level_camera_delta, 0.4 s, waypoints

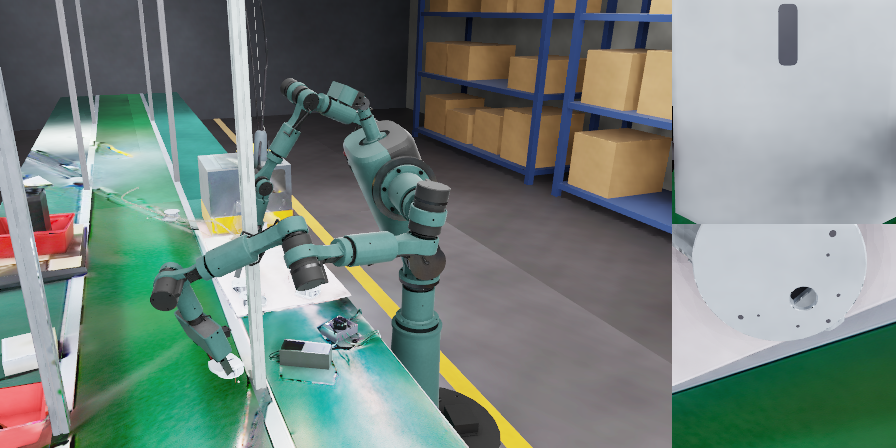R -299 772 1713, -30 95 3, -9 0 -100, 86. L -273 786 1199, 26 94 23, 64 1 -77, 59. Base. Head 6 63. Camera 860, 0 34 94, 100 0 0

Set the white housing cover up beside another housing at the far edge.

R500500500500500500501 L473445585547515514459 B500500500 E500500
